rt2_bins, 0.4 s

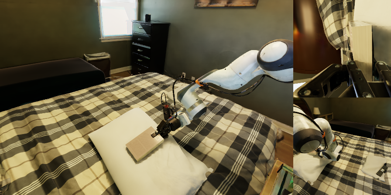R 576 150 128, 9 97 -24, -3 -23 -97, 24. Camera 195 553 698, 65 -57 -51, -64 -77 5

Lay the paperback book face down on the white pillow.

0 127 128 133 130 128 127 114
